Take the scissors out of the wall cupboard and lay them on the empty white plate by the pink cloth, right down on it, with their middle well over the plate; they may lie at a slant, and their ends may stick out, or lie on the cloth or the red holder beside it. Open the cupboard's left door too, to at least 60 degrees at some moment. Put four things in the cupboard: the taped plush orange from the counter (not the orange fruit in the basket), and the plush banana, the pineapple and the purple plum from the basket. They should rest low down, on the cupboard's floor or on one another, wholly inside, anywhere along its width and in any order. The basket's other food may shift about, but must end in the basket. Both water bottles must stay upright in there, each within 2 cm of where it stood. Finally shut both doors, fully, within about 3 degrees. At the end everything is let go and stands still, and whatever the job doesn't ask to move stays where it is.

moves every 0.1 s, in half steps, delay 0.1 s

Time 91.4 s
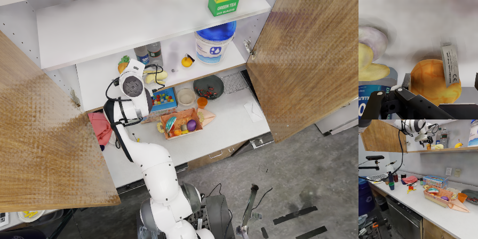C568 R433704393470570564409500458089e492689242

hold
hold
R515466471
R528430444
R538424420
R546430403
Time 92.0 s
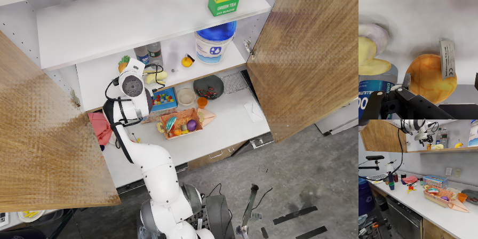C568 R434698389470570565409500458089e494687239

R550452393
R553484388
R556506384
R556518382
R545520408
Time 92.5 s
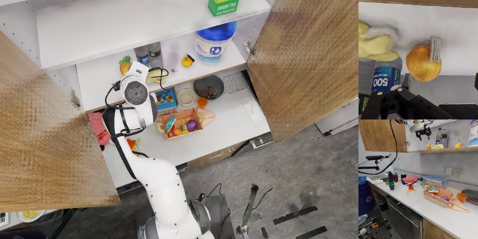C568 R441690374469571563409499458089e500679225

R547522412
R549522410503504498500
R554524404
R546520424503504498500
R553534432502508496500
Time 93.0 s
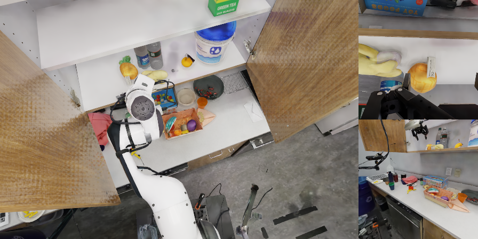C568 R447692361470573562409498458089e505675212

R561552441501510494500
R568568443498514494500
R568580458498518494500
R564586470497520495500
R562590481497522495500
